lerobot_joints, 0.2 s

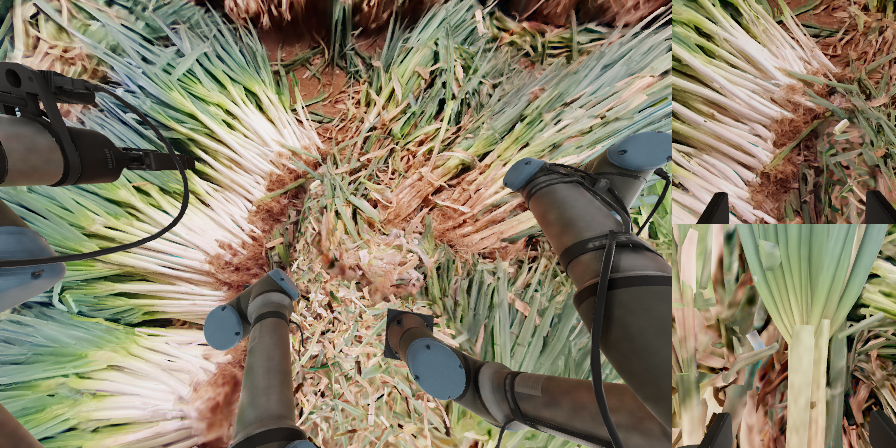R joints -108 -114 -102 -39 68 30, 547 -709 308, 12 -46 -88, -79 -58 20, 88. L joints -45 -54 -109 -86 73 40, 374 349 617, 47 2 -88, 2 -100 0, 87. Camera 219 -40 947, 20 10 -98, 14 -99 -7
{"right_j1.pos": -108.2, "right_j2.pos": -113.9, "right_j3.pos": -101.9, "right_j4.pos": -38.7, "right_j5.pos": 67.6, "right_j6.pos": 29.8, "right_grip.pos": 100, "left_j1.pos": -45.3, "left_j2.pos": -54.4, "left_j3.pos": -108.8, "left_j4.pos": -85.6, "left_j5.pos": 72.9, "left_j6.pos": 39.7, "left_grip.pos": 100}

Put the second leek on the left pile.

{"right_j1.pos": -111.2, "right_j2.pos": -124.7, "right_j3.pos": -96.6, "right_j4.pos": -34.6, "right_j5.pos": 66.2, "right_j6.pos": 30.4, "right_grip.pos": 100, "left_j1.pos": -45.3, "left_j2.pos": -54.4, "left_j3.pos": -108.8, "left_j4.pos": -85.6, "left_j5.pos": 72.9, "left_j6.pos": 39.7, "left_grip.pos": 100}
